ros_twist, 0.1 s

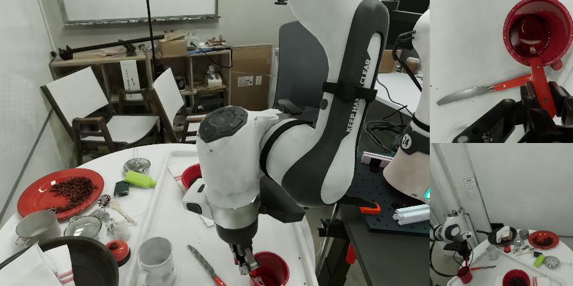R 415 222 135, -12 -6 -99, -46 89 0, 18. Camera 434 572 638, 9 -85 -52, -99 -10 0

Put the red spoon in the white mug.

twist: {linear: {x: -0.011, y: -0.003, z: 0.090}, angular: {x: 0.08, y: -0.20, z: 0.00}}
gripper: {position: 0.000}
